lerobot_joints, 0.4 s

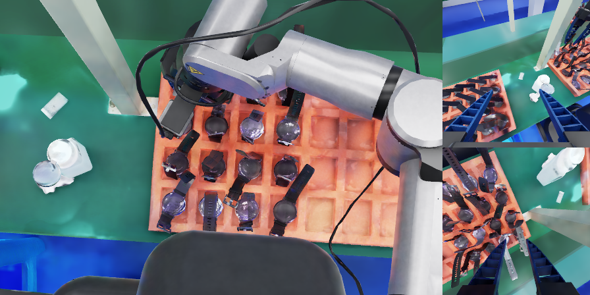R joints -90 -27 78 -75 90 -68 1, 395 63 161, -2 22 -98, 40 90 19, 43. L joints 33 25 56 -125 -88 -77 -37, 240 422 234, 75 -28 -60, -37 -93 -2, 102. Camera 124 -11 1142, 18 1 -98, 7 -100 0
{"right_j1.pos": -90.1, "right_j2.pos": -27.0, "right_j3.pos": 78.2, "right_j4.pos": -75.3, "right_j5.pos": 90.3, "right_j6.pos": -67.9, "right_j7.pos": 0.7, "right_grip.pos": 42, "left_j1.pos": 32.7, "left_j2.pos": 24.7, "left_j3.pos": 56.2, "left_j4.pos": -124.5, "left_j5.pos": -88.2, "left_j6.pos": -76.6, "left_j7.pos": -36.5, "left_grip.pos": 100}

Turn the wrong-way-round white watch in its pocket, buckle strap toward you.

{"right_j1.pos": -90.8, "right_j2.pos": -23.9, "right_j3.pos": 77.7, "right_j4.pos": -66.5, "right_j5.pos": 89.5, "right_j6.pos": -68.4, "right_j7.pos": -4.1, "right_grip.pos": 43, "left_j1.pos": 32.7, "left_j2.pos": 24.7, "left_j3.pos": 56.2, "left_j4.pos": -124.5, "left_j5.pos": -88.2, "left_j6.pos": -76.6, "left_j7.pos": -36.5, "left_grip.pos": 100}
